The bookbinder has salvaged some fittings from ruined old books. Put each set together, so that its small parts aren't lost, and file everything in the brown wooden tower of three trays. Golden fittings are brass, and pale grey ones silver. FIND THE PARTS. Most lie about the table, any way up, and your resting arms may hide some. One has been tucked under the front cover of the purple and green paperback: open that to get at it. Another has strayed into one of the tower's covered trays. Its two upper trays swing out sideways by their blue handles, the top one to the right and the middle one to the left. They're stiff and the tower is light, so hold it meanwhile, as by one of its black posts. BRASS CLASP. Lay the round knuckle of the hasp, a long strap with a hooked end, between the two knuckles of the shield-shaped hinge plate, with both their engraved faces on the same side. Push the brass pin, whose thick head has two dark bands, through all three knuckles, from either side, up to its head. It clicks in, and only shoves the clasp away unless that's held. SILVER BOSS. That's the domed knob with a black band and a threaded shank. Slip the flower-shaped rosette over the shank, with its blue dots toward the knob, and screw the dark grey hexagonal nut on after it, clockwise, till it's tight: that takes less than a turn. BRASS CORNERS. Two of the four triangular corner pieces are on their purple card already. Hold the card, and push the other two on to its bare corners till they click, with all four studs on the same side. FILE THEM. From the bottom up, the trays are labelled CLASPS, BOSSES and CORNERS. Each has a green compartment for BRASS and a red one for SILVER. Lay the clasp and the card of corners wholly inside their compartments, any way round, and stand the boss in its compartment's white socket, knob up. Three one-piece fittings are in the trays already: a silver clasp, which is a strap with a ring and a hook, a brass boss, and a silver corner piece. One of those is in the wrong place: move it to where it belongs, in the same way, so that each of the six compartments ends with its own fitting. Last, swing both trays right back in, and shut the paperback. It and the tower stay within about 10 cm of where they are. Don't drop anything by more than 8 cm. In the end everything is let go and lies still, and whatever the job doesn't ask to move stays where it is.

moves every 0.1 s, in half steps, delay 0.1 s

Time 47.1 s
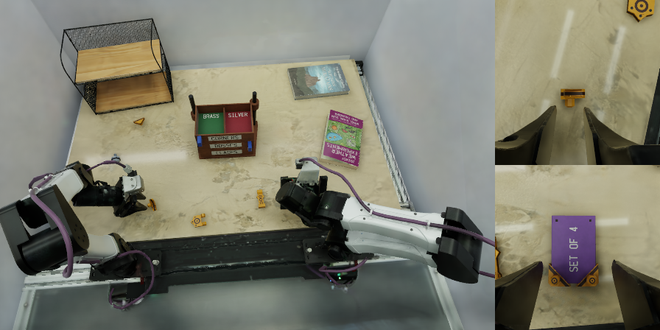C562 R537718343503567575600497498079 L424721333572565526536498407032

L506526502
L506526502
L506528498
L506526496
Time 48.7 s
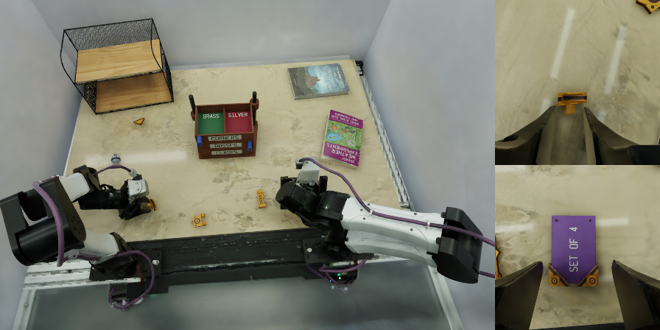C562 R537718343503567575600497498079 L425727333571565527536499407032

hold
hold
L500500498498500500469
L500500498498500500469
L500500498498500500481
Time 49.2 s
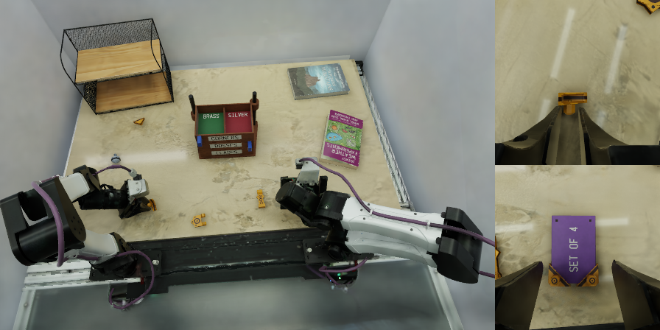C562 R537718343503567575600497498079 L425727333571565527536498407011

L500500500500500500491
L500500500500500500491
L500500500500500500491
L500480500498500504491
L502462500497500508491
L502460500492500522491
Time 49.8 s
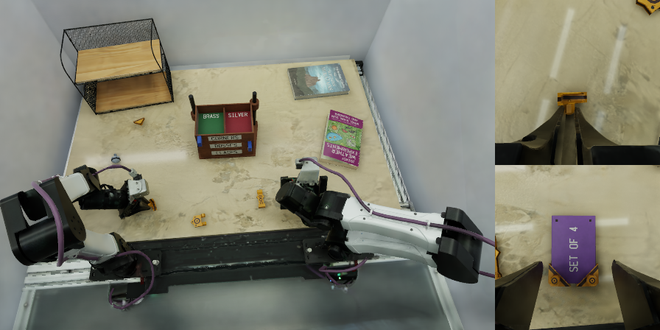C562 R537718343503567575600497498079 L426726332572565526536497407011

L496462504491502535491
L488476505487500547491
L482490503482496553491
L476496504482492559491
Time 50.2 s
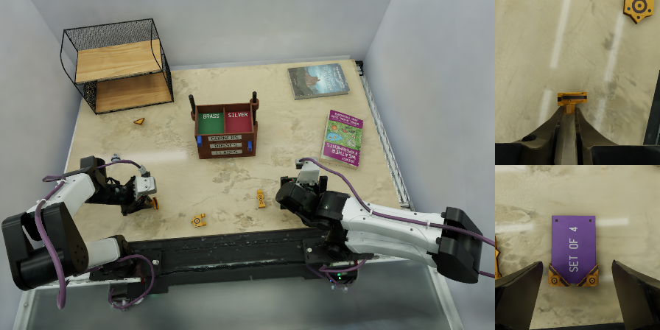C562 R537718343503567575600497498079 L429722331563575519531498405011

L471496508486492561491
L467492516489490563491
L464488521493490566491
L464486523493490566491
